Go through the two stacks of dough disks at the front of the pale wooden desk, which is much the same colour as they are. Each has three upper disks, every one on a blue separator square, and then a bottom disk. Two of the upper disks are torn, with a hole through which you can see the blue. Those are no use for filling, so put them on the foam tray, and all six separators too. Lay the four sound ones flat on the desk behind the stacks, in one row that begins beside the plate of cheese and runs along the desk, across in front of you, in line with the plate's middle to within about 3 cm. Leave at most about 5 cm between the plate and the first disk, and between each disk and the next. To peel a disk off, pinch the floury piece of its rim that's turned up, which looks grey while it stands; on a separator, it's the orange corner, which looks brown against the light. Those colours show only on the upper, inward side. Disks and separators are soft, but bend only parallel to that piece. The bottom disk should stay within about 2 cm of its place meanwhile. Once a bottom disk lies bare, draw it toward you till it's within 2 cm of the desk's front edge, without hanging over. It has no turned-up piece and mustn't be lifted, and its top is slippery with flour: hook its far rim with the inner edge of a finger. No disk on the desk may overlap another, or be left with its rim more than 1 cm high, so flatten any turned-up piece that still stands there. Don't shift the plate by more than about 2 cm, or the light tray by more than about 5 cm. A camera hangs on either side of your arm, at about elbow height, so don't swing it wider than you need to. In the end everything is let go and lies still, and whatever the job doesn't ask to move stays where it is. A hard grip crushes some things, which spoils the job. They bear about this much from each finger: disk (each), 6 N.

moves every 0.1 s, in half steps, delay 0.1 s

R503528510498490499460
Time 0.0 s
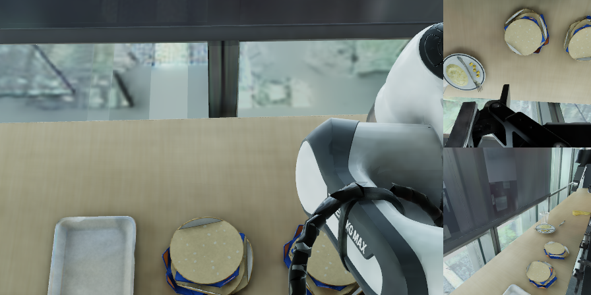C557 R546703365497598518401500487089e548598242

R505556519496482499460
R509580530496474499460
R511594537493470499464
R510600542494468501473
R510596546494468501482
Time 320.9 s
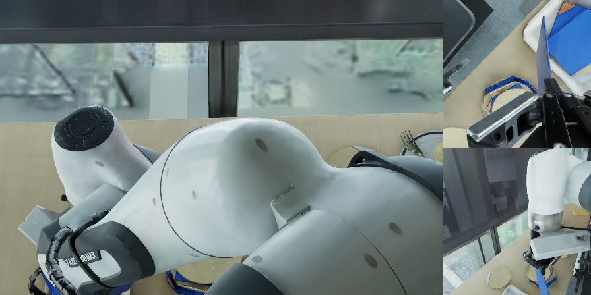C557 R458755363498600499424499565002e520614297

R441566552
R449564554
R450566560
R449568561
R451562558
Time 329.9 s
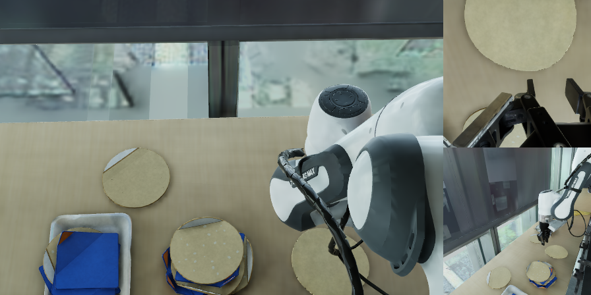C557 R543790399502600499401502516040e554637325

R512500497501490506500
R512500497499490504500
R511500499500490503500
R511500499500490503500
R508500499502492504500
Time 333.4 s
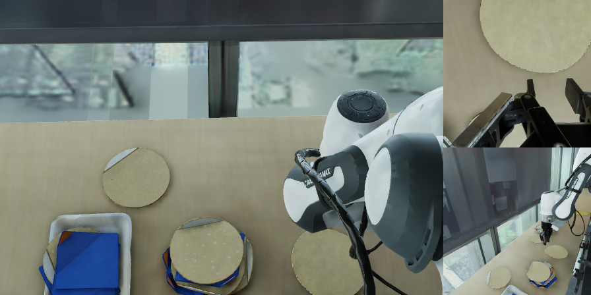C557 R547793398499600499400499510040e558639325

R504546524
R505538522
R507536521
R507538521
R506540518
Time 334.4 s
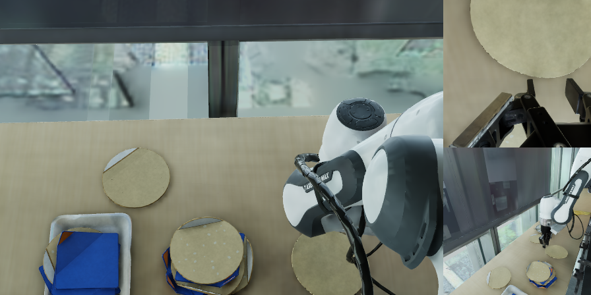C557 R547799399498600499401498511040e558645328

R506522515
R504520514
R503516510
R502508507
R503502502
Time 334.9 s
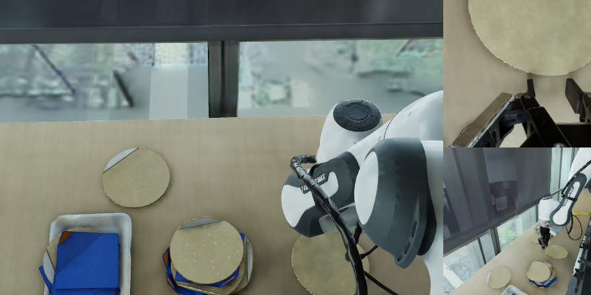C557 R547802401500600499400500510040e557647329

hold
R501496498
R500496497
R500496497
R500496497
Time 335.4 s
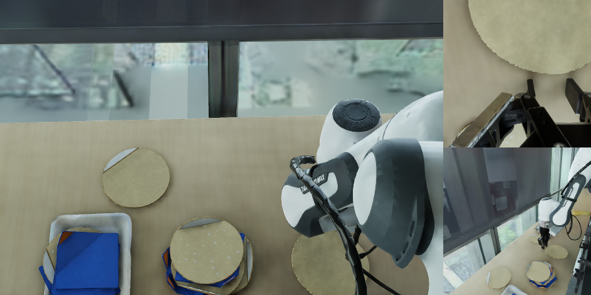C557 R547802401500600500400500509040e557648329

R500496497
R500496497
R500496497
R500496497
R500496497
R500496497
R500496497
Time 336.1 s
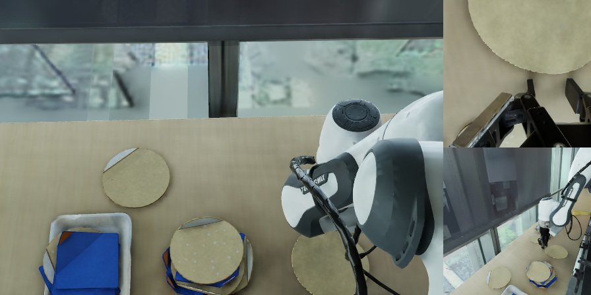C557 R547802401500600500400500510040e557648329

R500496497
R500496497
R500496497
R499496494
R499498494
R499498494
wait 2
R500502500
hold
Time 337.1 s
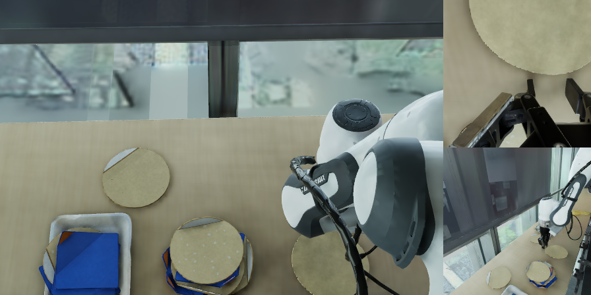C557 R547802401500600500400500510040e557647329

hold
R498504493
R498504486
R499504482
R501502480
R501500480
R501504476
R503508474
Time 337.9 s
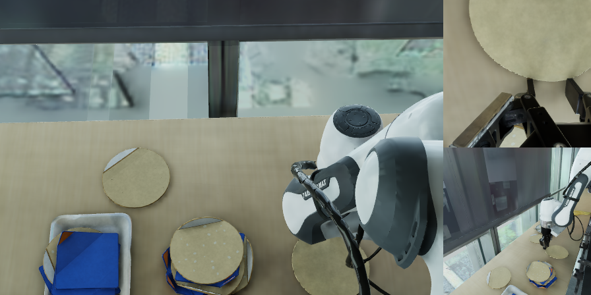C557 R547802398500600499400500510040e557646329

R504510473
R505510471
R505510468
R506510467
R507508465
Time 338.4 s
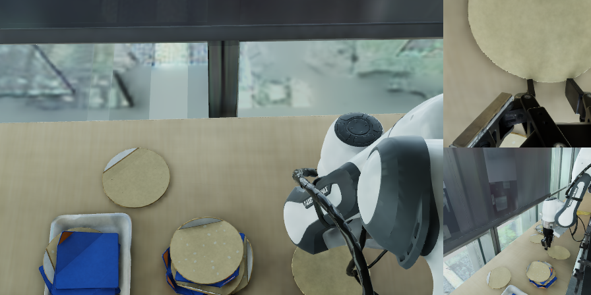C557 R547802395499600500400499510040e557645328

R507508465
R507508465
R507508472
R507508472
R507510472
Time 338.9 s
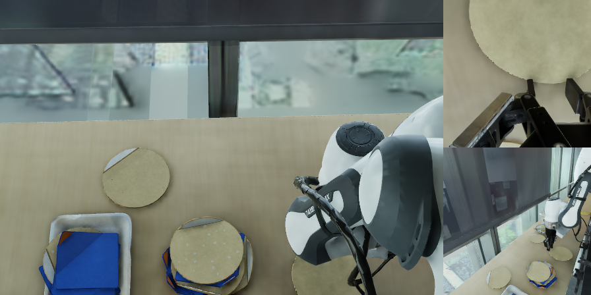C557 R547802391499600500400499510040e557643327

R507510475
R508510481
R507508485
R506508489
R506508492
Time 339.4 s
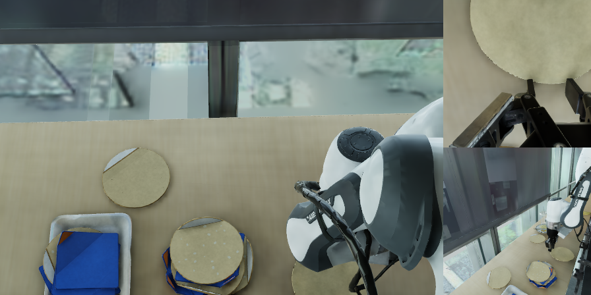C557 R547802388499600500401499510040e557642327

R500500500500500500500
hold
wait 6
R498474506
R497446510498500499500
R488406511
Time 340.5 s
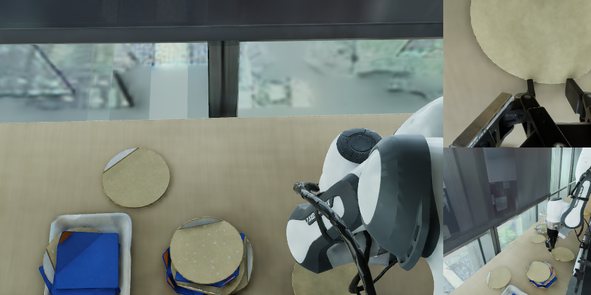C557 R547801388499600500400499510040e557641326

R480370512498502499500
R454372510500518500500
R436386503500532500500
R423424497497544500500
R414456496497550500500
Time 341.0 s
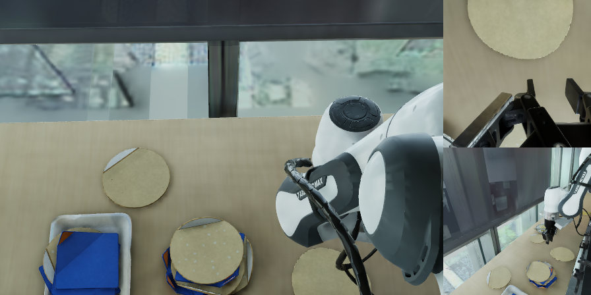C557 R542784391500600501402499520040e554630320

R412476499497552500500
R416486502498552499500
R422488505498554499500
R426486510500554497500
R425484514500554497500
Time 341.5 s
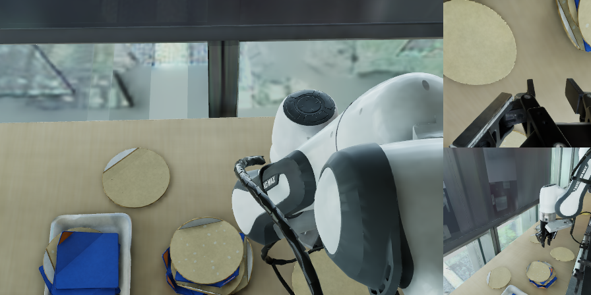C557 R525781389499600500413499550040e544627318

R424482519500554497500
R423484520498556499500
R421484519498556499500
R420486521498554499500
R420488521500554497500
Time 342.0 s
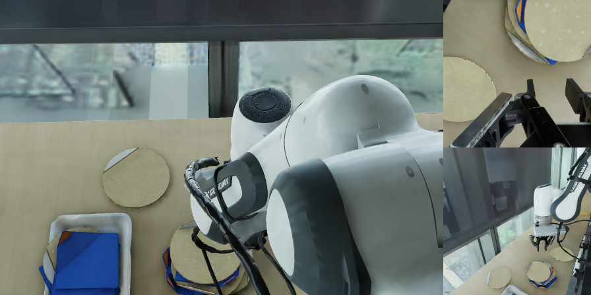C557 R510779389499600500436499577040e534627317

R423490520500552497500
R431494519498546499500
R441496520498538499500
R461500520498526499500e463518501
R470504522498522499500
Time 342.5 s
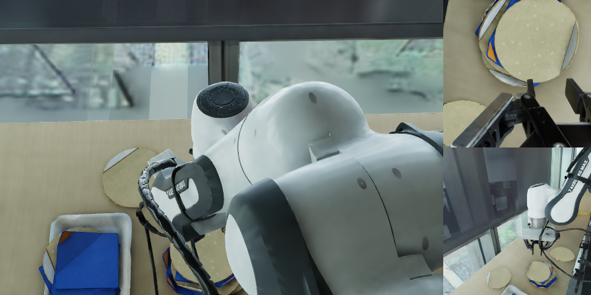C557 R498777390499600500460499592040e526627314

R470506522498520499500
R468508521498518499500
R467508519498516499500
R468508518498516499500
R469506519498514499500
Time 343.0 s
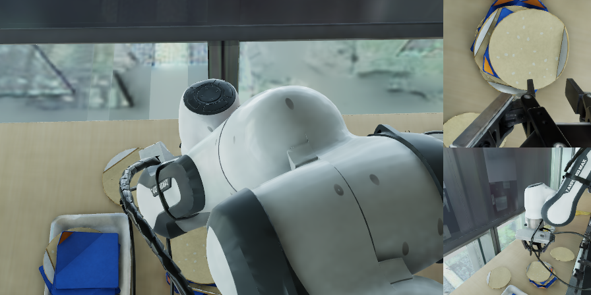C557 R494776390500600500471500596040e522628314

R469506519498514499500
R475506519498512499500
R481508518498508499500
R485508516
R488508516
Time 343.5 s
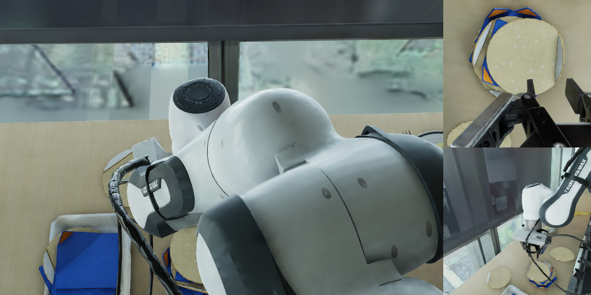C557 R491776390500600500478500597040e521628313

R488508516
R488506516
R488506516
R491506511
R495504506
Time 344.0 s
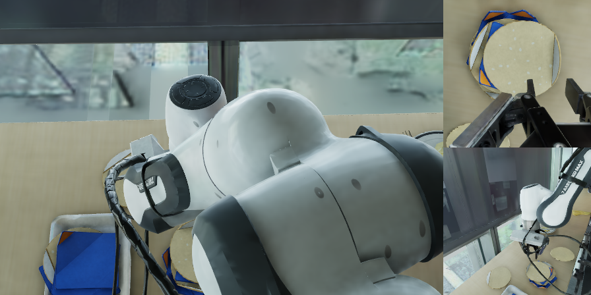C557 R490777392500600500479500598040e520629314

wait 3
R502496497
R502498497
R502498497
R502498497
R500498497
R500498497
R500498497
R500498497
R500498497
R500498497
R500498497
R500498497
R500498497
R500498497
R499524504500498503500
R496548512500496503500
R494548513
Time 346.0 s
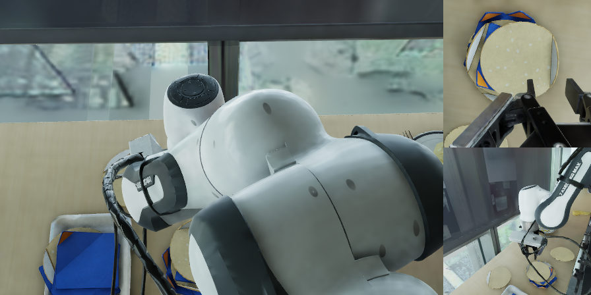C557 R490778392501600499479501598040e519631315

R493562522502494501500
R488566531503492502500
R485566534505492504500
R485562534505492504500
R486556530505492504500
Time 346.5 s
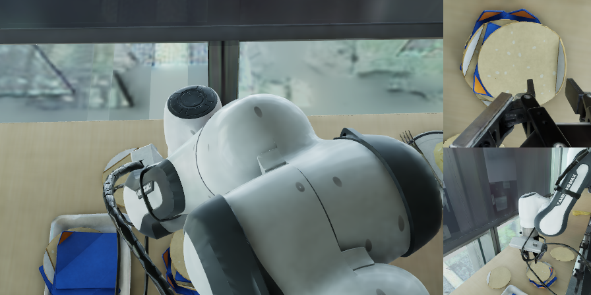C557 R490786392502600498478502598040e518636318

R488548528505494504500
R489538527505494504500
R490534525505494504500
R491534524503494505500
R491536521503494505500
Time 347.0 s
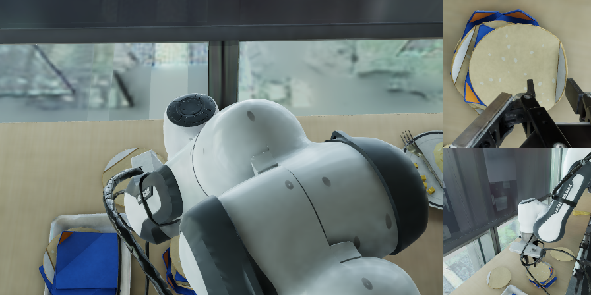C557 R490791393502600498478502597040e516640320

R491538521503494505500
R491532521503494505500
R491528521503494505500
R491522521505494504500
R491518521505494504500
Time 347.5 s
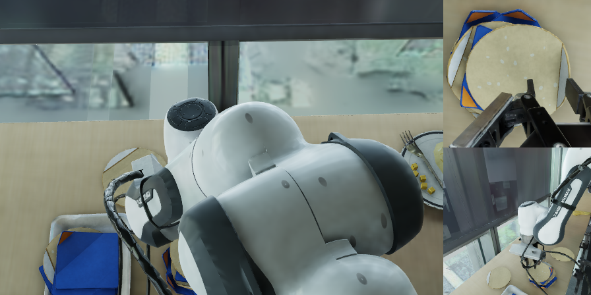C557 R490794393502600498477502597040e516642321

R491516521505494504500
R491516521503494505500
R493516518502496504500
R497514513
R499508507
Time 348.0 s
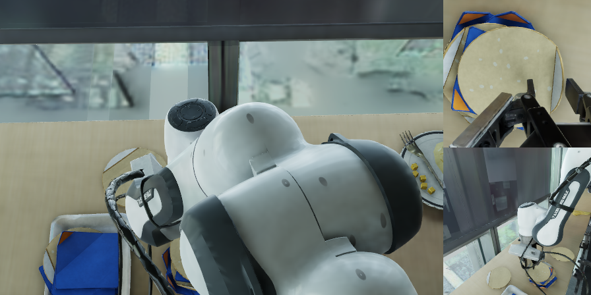C557 R489795395500600499475501597040e516644322

R498502503
hold
R498496499
R501496496
R502496497
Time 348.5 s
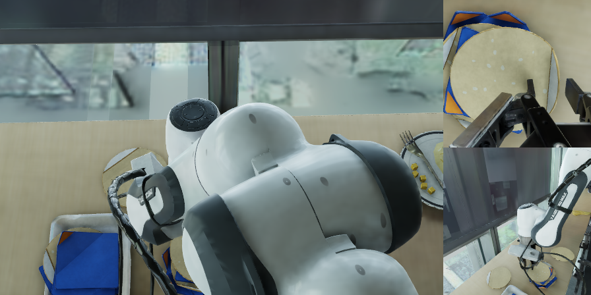C557 R488796396499600500475500597040e517646323

R504496495
R504496495
R504496495
R504496495
R504496495
R504496495
R504496495
R504496495
R502496497
R502496497
R502496497
R501496498
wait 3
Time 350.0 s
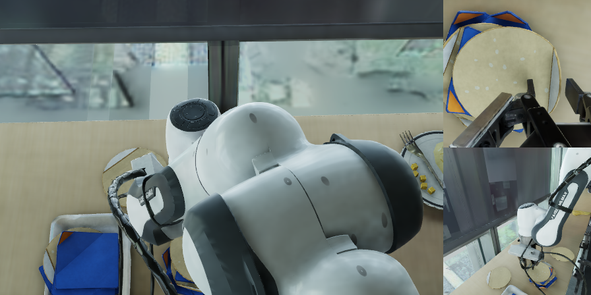C557 R488796396500600500475500597040e517645323

hold
hold
R500502500500500500462
R500502500501500498462
R500502500501500498465
R500502500501500498475
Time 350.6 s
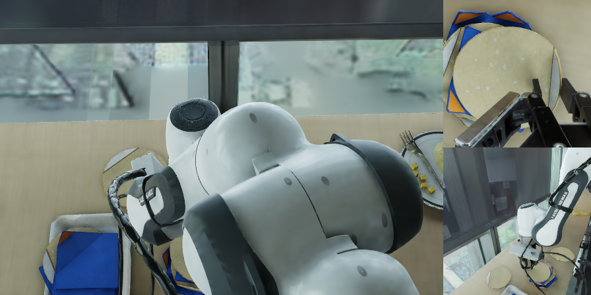C557 R488796396500600500475500597023e517645323

R500500500500500500484
R500500500500500500493
hold
hold
hold
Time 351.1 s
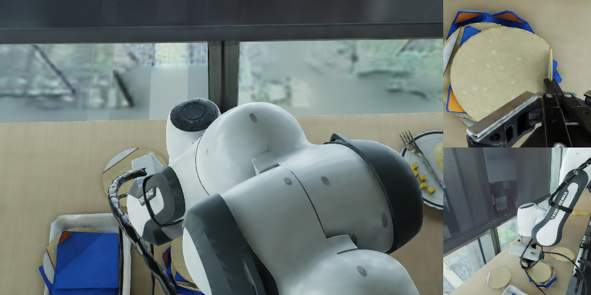C557 R488796396500600500475500597003e517645323

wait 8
R501480496
R502460488
R502462488
R503468490
R503480490
R505492491
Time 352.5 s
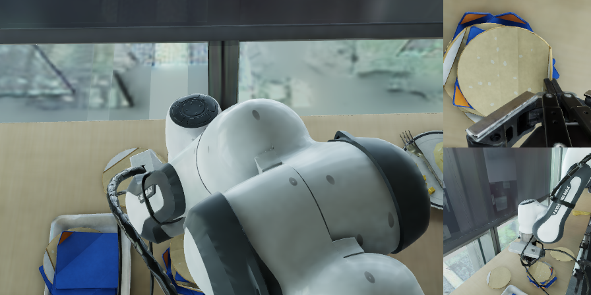C557 R488792395499600500475500597003e517642321

R503498492
R502498497
hold
hold
hold
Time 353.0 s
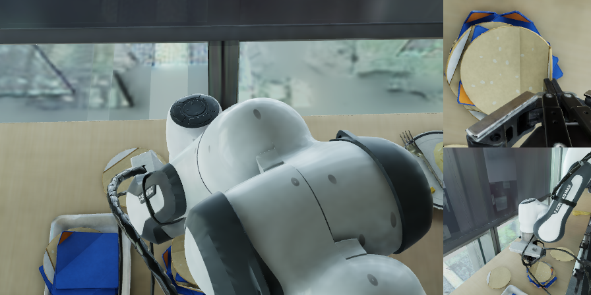C557 R489791394500600500475500597003e518640321

R501478496
R502460488
R502462488
R502470491
R502484494
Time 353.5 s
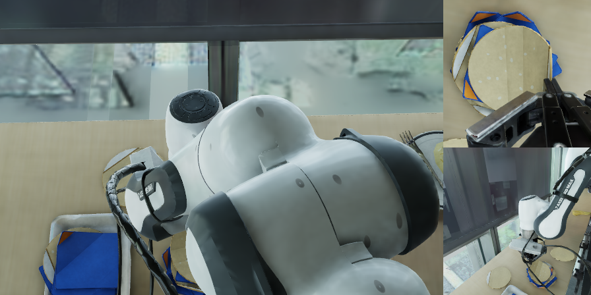C557 R489787394500600499475500597003e518638319

R501496496
R502502497
R501504498
hold
hold
